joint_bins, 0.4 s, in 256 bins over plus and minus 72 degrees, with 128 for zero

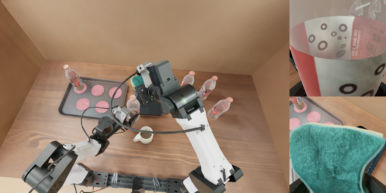R joints 36 99 126 -74 0 -1, 340 -3 390, 55 41 -73, 59 -80 -1, 57. L joints -24 85 18 57 15 2, 330 52 164, 76 -63 -16, -64 -77 2, 62. Camera 26 -20 895, 48 2 -88, 8 -100 2

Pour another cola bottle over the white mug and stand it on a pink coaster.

128 128 128 128 128 128 77 128 127 127 128 128 128 129
